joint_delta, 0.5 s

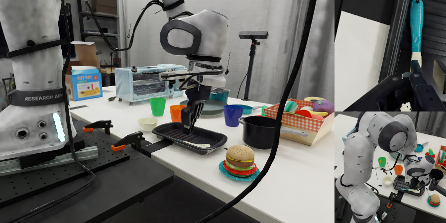R joints -19 16 -12 -146 26 152 18, 345 -203 55, -6 20 -98, 95 30 1, 21. Camera -133 -615 296, 66 70 -28, 73 -68 0

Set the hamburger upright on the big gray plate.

R514366468465390411601501
